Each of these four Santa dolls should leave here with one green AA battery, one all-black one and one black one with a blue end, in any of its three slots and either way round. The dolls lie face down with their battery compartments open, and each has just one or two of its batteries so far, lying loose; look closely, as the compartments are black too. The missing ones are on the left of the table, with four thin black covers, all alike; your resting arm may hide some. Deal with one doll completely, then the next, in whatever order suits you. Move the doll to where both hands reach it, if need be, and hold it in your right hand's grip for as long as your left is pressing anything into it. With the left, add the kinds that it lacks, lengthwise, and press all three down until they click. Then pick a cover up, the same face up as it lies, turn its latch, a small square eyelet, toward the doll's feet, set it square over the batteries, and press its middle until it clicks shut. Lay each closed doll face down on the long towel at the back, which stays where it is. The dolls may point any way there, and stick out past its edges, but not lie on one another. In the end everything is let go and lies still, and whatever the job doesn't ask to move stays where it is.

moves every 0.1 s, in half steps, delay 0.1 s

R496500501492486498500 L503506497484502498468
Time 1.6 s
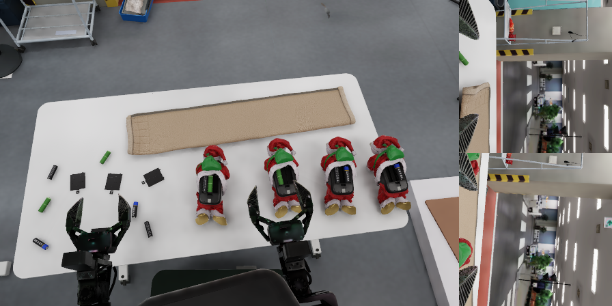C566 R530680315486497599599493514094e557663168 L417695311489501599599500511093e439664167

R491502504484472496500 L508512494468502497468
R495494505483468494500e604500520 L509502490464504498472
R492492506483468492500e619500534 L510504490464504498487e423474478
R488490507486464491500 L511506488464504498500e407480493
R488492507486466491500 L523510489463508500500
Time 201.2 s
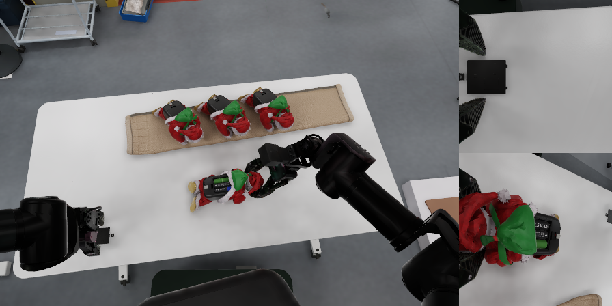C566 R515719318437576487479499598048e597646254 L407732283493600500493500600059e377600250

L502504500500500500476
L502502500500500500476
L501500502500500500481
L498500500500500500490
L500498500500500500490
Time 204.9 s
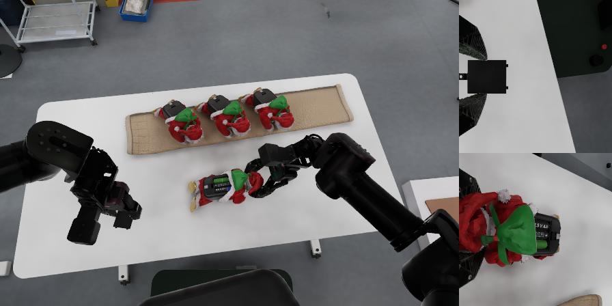C566 R515719318437576487479499598048e597646254 L433707294499599487400500506046e384598259

L535492516500462500490
L536492514498462500490
L535492516498462500490
L537492517498462500490
L538492515498462500490
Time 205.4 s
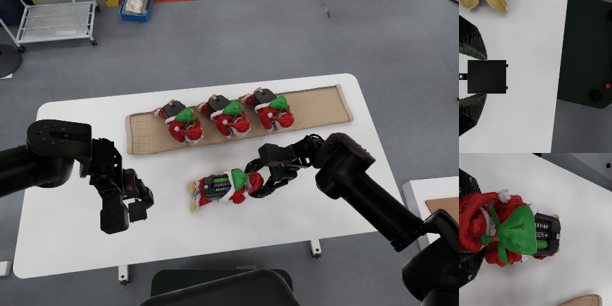C566 R515719318437576487479499598048e597646254 L441705298503599486404500474046e385598260

L540494515500462500490
L540494515500464500490
L540494513498464500490
L540494515498462500490
L540496515498462500490
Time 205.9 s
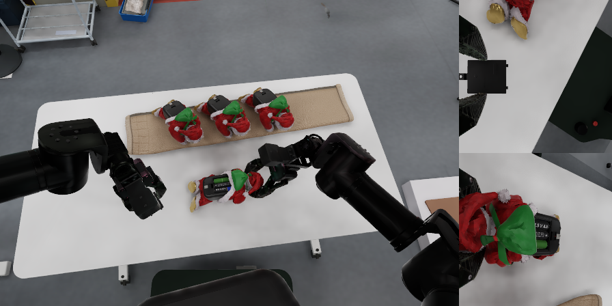C566 R515719318437576487479499598048e597646254 L450704302508599487419499441046e387598262

L542496516500462498490
L542496516500464498490
L542496514498464500490
L542496516498462500490
L542496516500462498490
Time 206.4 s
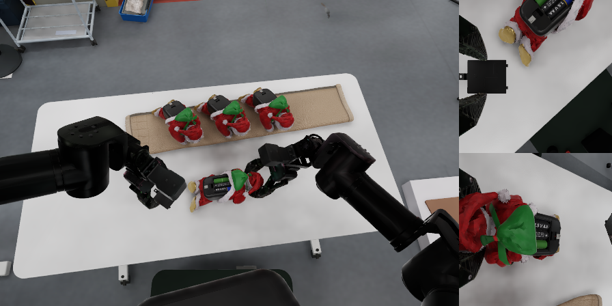C566 R515719318437576487479499598048e597646254 L459703306513599489446498416046e391599266

L542496516500462498490
L542498516500464498490
L542498516500464498490
L538500515500464498490
L526500512500478498490
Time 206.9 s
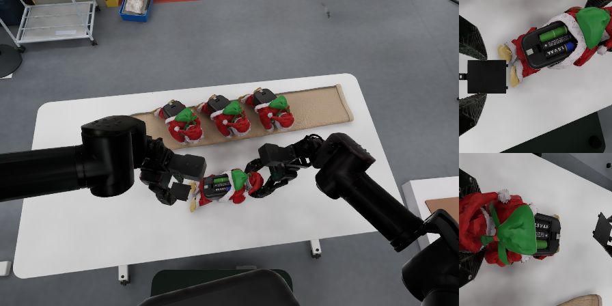C566 R515719318437576487479499598048e597646254 L469702310518598495482499402046e397602271

L521500509500482498490
L518500510500476500490
L521500509500478500490
L515500508500486498490e509524504
L513502505500486498490e506526501
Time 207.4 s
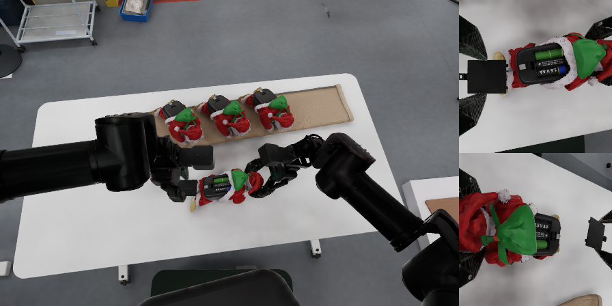C566 R515719318437576487479499598048e597646254 L473702312519598498498499400046e401606274

L515502506500480498490
L519502508500478498490
L517500506500482498490
L510500502498490500490
L504500501
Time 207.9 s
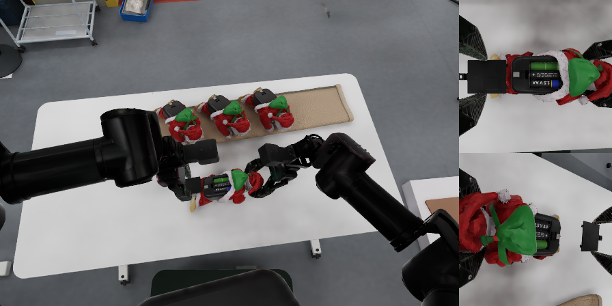C566 R515719318437576487479499598048e597646254 L476702313520598501513499401046e403611275

hold
hold
hold
L522498503
L543494508
L565492511
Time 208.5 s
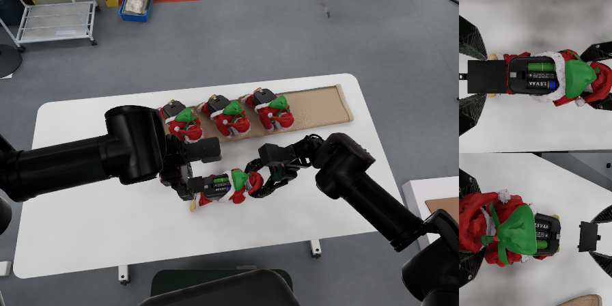C566 R515719318437576487479499598048e597646254 L478702314519598501514498401046e405612276

L569494512500502500490
L546498506
L534506506
L535512508e538490515
L538514505e540488515
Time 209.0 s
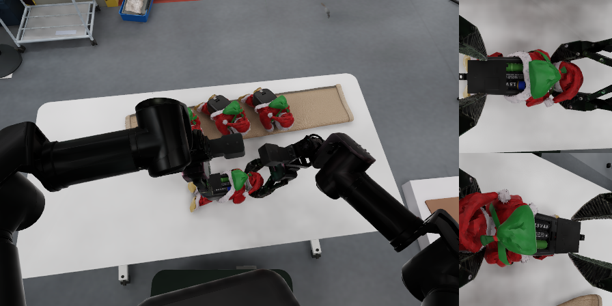C566 R515719318437576487479499598048e597646254 L493703315520598499513497401046e417613281

L522514509501502502490
L515514506
L512514503
L508514502
L506512499
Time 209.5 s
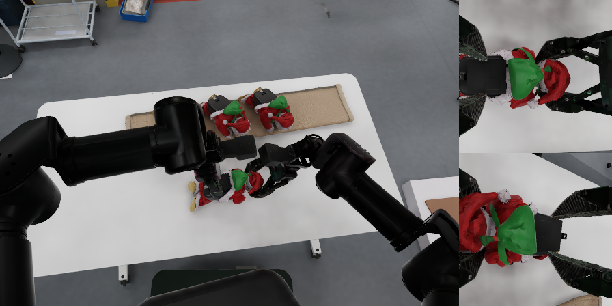C566 R515719318437576487479499598048e597646254 L496706316519598500512497401046e423612283

L504508501
L501508502e505492503
L501506502e505490503
L499500504
L500500502500500500514
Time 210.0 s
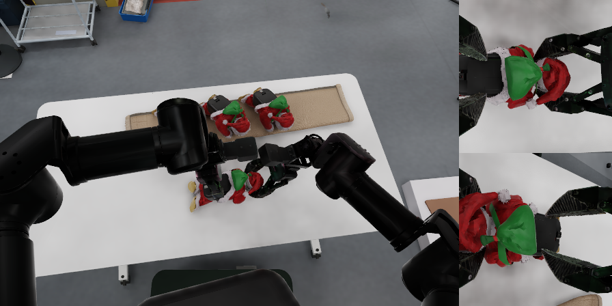C566 R515719318437576487479499598048e597646254 L497707316519598499512497401046e424612283

L500500502500500500508
L500500502500500500506
hold
hold
hold
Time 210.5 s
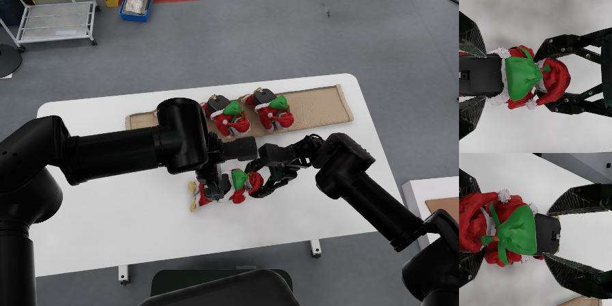C566 R515719318437576487479499598048e597646254 L497707316519598499512497401054e424612283

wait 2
L500494500
L500488500
L502486500500500498460
L504488501501502496460
L502492500499502496460
L502492500501500496473
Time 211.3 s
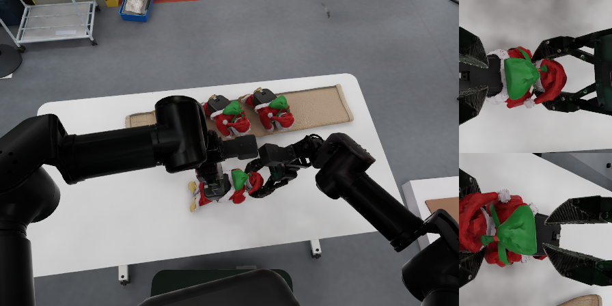C566 R515719318437576487479499598048e597646254 L498705317521598499511497401014e423611283

L500500500500500498485
L502504499
L500514498
L500520498
L501522496
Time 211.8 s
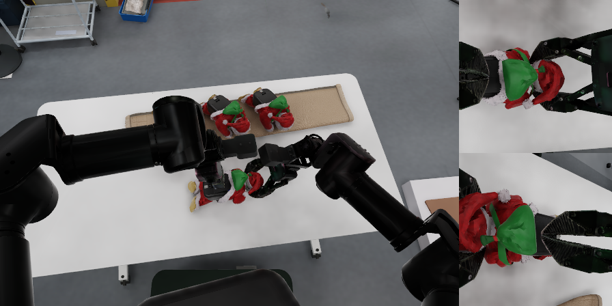C566 R515719318437576487479499598048e597646254 L498706317522598499511497401000e423611283

L503518497
L503522497
L501528496
L503532497
L500500500
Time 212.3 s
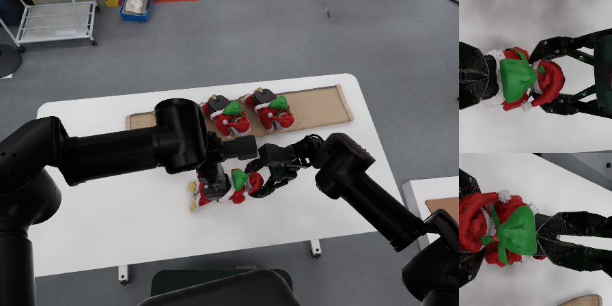C566 R515719318437576487479500598048e597646254 L499708318522597500511497401000e423612283

L500500500
L498494500
L498494500
L498496500
hold
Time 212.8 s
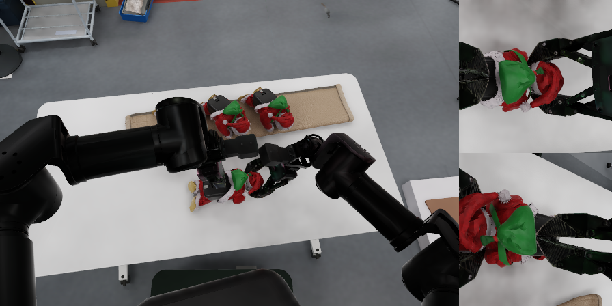C566 R515719318437576487479499598048e597646254 L499707318522598500511497401000e424612283

hold
L498488500
L496476499
L496484501502498499540
L496498499500496498540
L496510493498494500540
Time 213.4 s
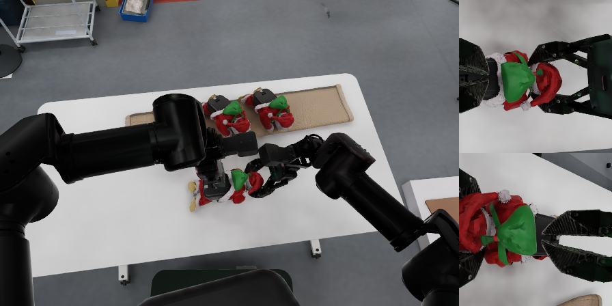C566 R515719318437576487479499598048e597646254 L499704318522597500511498401016e423611283

L495510495500494500534
L495510497500496500522
L495510495498496500513
L499514496498496500505
L499520498
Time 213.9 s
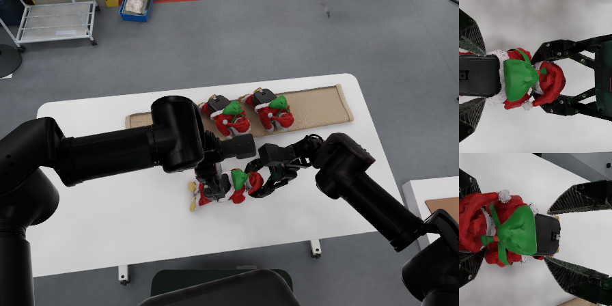C566 R515719318437576487479499598048e597646254 L498706317523597500515497401058e422613282

L500520498
L502518499e506500501
L502510500500500500476e504496501
L498504501501500502476
L500500502502500500481
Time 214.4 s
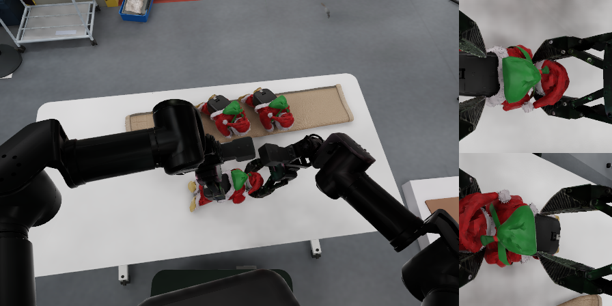C566 R515719318437576487479499598048e597646254 L498710317522597501516497401046e422614282

L500502498500500500490
L500502498498500500490
L500502498498500500490
hold
hold
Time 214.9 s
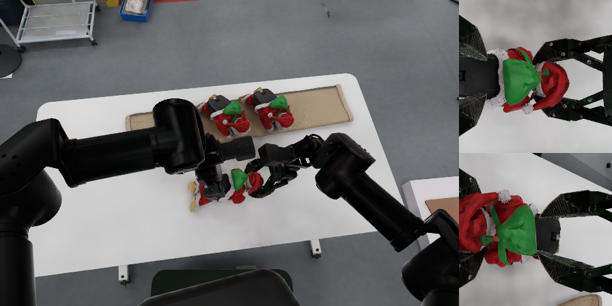C566 R515719318437576487479499598048e597646254 L498710317522597500516497401046e423614282

L500502498500504500490
hold
L500500498502506500490
L500500498500508500490
L500500498500508500490
L500500498500506500490
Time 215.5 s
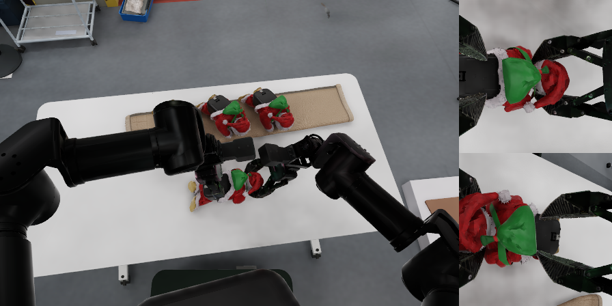C566 R515719318437576487479500598048e597646254 L498710317522597500512497401046e422613283

hold
hold
L500500498500502500514
L500500498500502500508
L500500500500500500505
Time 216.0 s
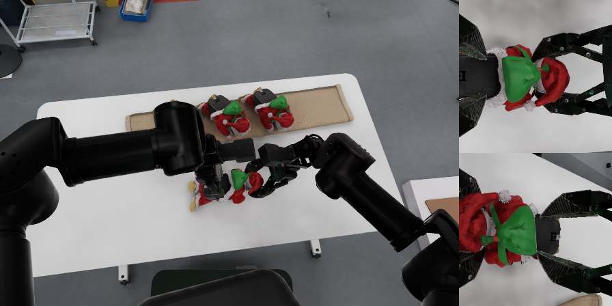C566 R515719318437576487479499598048e597646254 L498710317522597499510497400051e422612283

hold
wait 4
L498486501
L496472501
L498476501
L500490502
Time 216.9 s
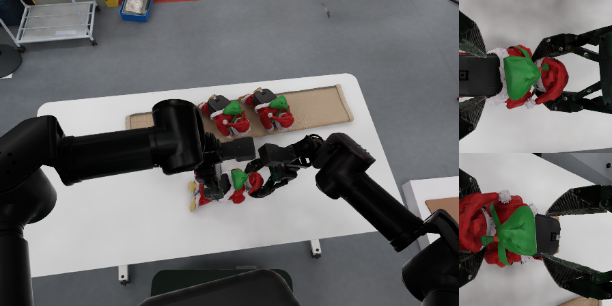C566 R515719318437576487479499598048e597646254 L498706317522597500510498401054e422611283

hold
hold
L500496498500500500460
L500492498500498500460
L500490500500498500460
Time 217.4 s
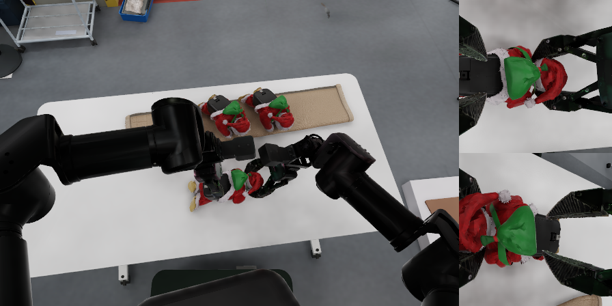C566 R515719318437576487479499598048e597646254 L497706317522597499510497401036e422610283

L501488502500498500473
L501494502500500500485
L503500503
L504510501
L504518499
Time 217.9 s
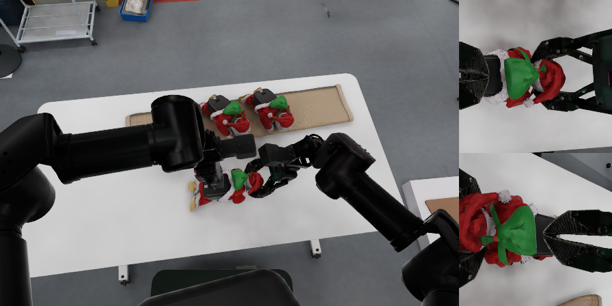C566 R515719318437576487479499598048e597646254 L498705317522597500511497401000e422610283

L502520499
L502518499
L504518499
L504522499
L504524499
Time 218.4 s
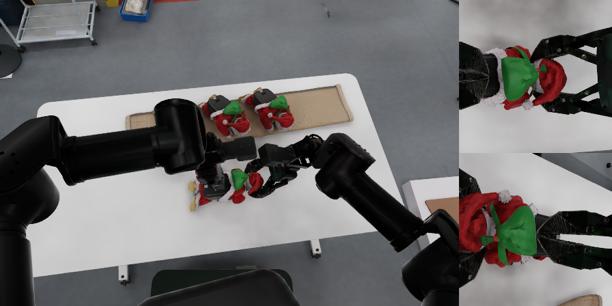C566 R515719318437576487479500598048e597646254 L498708317522598499511497401000e423612283

L505528497
L505528497
L505528497
L502514499
L502500499
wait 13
L484488496500500500540
L470474495500500500540
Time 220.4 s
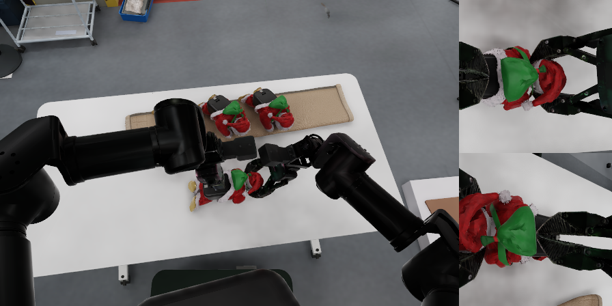C566 R515719318437576487479499598048e597646254 L498707316523597499511497401006e421611282

L449464497500500500540
L442462495500500498540
L451474497502500500540
R506488499 L450480495502500500540
R515476499 L441480490500500500531
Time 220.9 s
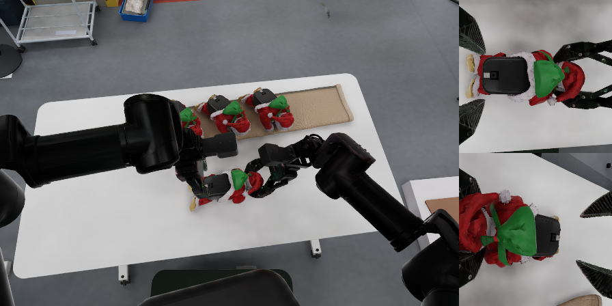C566 R515718318437576487479499598048e598646254 L486700315523597500511497401075e409606278

R516474502 L442482495500500500518
R531470507500506500490 L442486493500500500508
R546464506500508502490 L435486489
R550470507502506500490 L440490492
R552476506502506500490 L445492491
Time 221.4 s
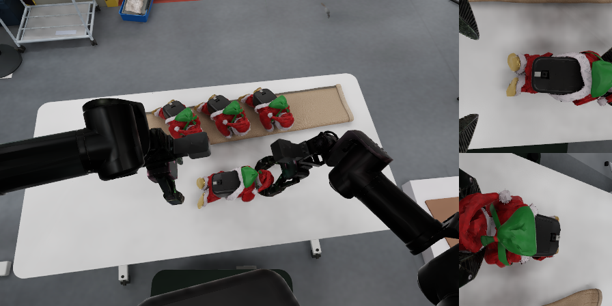C566 R524712318437577489483500599048e604642251 L470696313523597500511497401093e397602271

R558476505501508502490 L439492488
R564478509501510502490 L439494490
R564482509501510502490 L441494490
R566484507500510500490 L437496489
R566486507500510500490 L441498490
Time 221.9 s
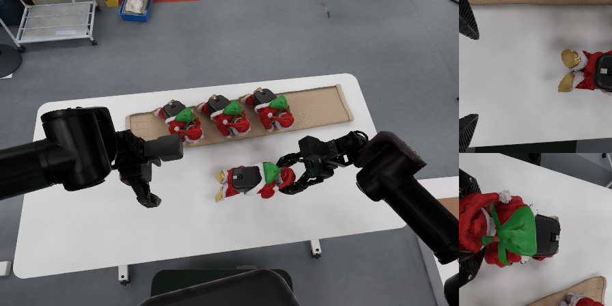C566 R540708319436576493490501600048e611637245 L455695311523597500511497401093e387599262

R566488509501510502490 L447498490
R570490510502510500490 L451498489
R568492509500510500490 L457498492
R565492511500512500490e513494478 L477500495
R570496510502514500490 L494500499
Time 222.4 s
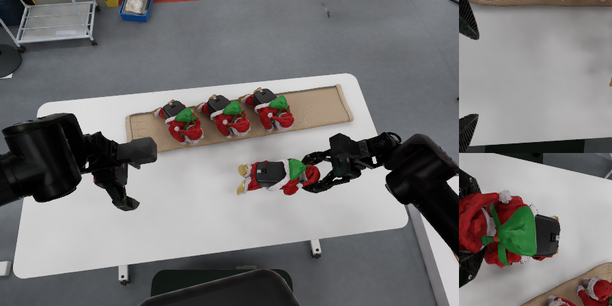C566 R556706320435576499499501600048e617633240 L444695309522597500512497401093e380599255

R567496511502512500490
R569496512500512502490
R571496514501514502490
R571498514502514500490
R568496516500516500490
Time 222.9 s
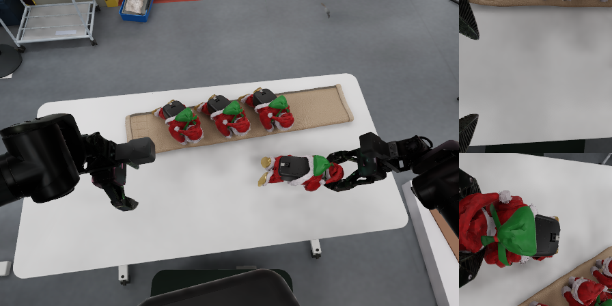C566 R572707322435576506509500600048e619631237 L444695309523597500511497401093e380599254

R568494518500516500490
R568494518502514500490
R565496519501516502490
R568496524501520502490
R564496525502520500490
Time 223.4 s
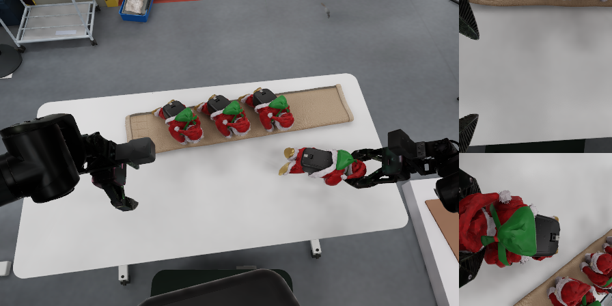C566 R590707326436576515524501597048e620630236 L444695309523597500511497401093e380599254

R560494534502522500490
R560494543502526500490
R554492543502524500490
R541492553501526502490
R534492567503532503490
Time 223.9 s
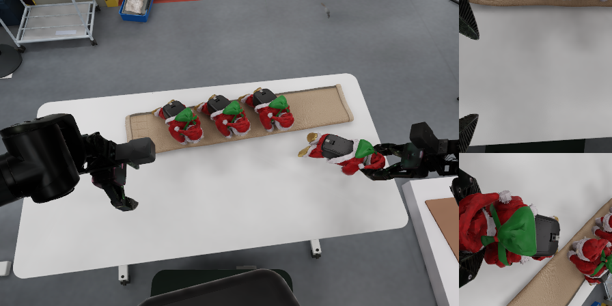C566 R603707334440576526541501591048e619631238 L444695309523597500511497401093e380599254

R523492552504524501490
R504490554502520500490
R490492570502524500490
R484490568503522503490
R477490562503520503490
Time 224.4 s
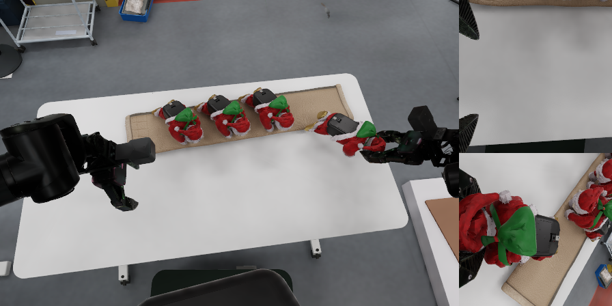C566 R605707348448576540561500579047e615633244 L444695309523597500511497401093e380599254

R472490567502520500490
R463488563504516501490
R458490564504514501490e466518533
R459496562501516502490e460518538
R455492561503514505490
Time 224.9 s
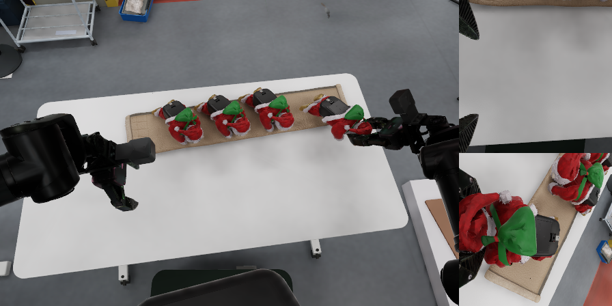C566 R598708363455576548573500568047e608636251 L444695309523597500511497401093e380599254

R463494555503512503490
R468498548502512500490
R470500540502508500490
R476498533502506500490
R489498520
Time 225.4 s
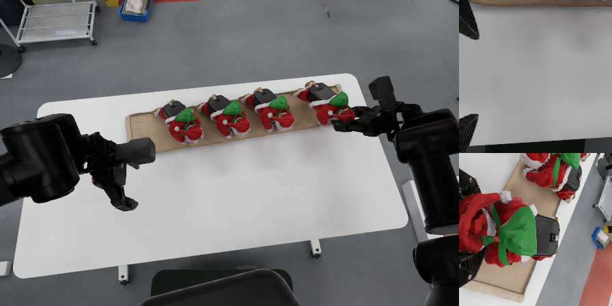C566 R589709374459575553579500561047e600638259 L444695309523597500511497401093e380599254

R490500516502504500490
R492502517
R488502516
R490500516502502500490
R492500515
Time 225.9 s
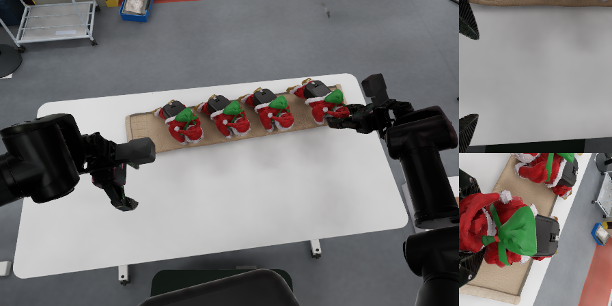C566 R587711378461574554581500558047e596638262 L444695309523597500511497401093e380599254

R491500514502502500490
R491500514
R493498513502502500490
R498496510
R501494506
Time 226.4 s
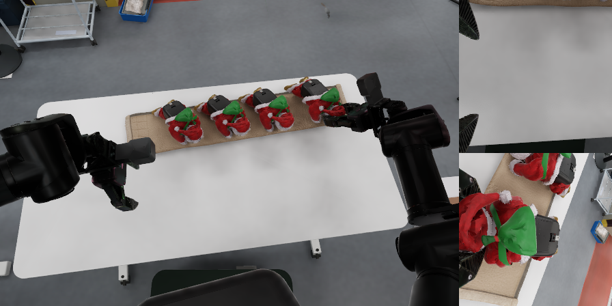C566 R585712380461574555582500557048e594638264 L444695309523597500511497401093e380599254

R501494504
R501494504
R501494504
R501494504
R500496502
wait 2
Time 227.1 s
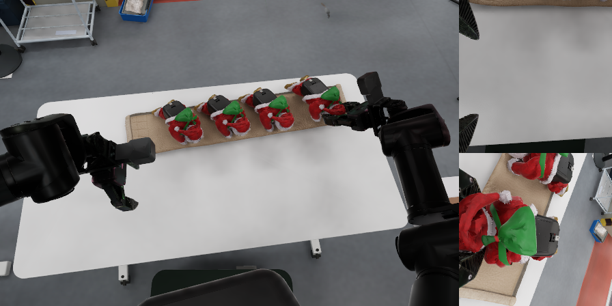C566 R585711380461574555582500557048e593638264 L444695309523597500511497401093e380599254

hold
hold
R500510498498500500490
R500518498497500497490
R499520498
R496516499
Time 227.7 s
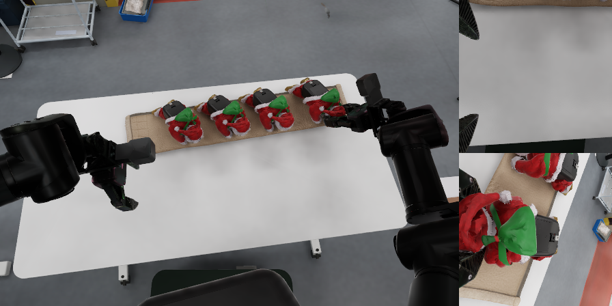C566 R585713380462575554582500557048e593638265 L444695309523597500511497401093e380599254

R498514500
R498512500
R498508500500500500527
R498506500498500500527
R499504498498500500524
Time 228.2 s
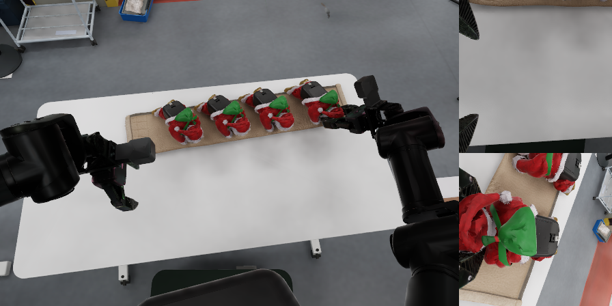C566 R585716380462575554582501557063e591638266 L444695309523597500511497401093e380599254

R502502499500500498511
R502504499
R501506496
hold
hold
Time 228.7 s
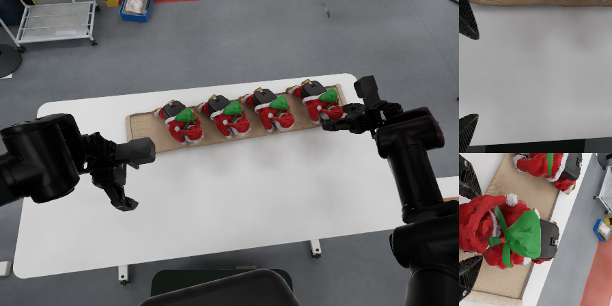C566 R585716380462575554582500557073e593638264 L444695309523597500511497401093e380599254

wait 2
R507488489
R513474480
R526452469
R528440459
R532438460502500500521
R527444461500500500521
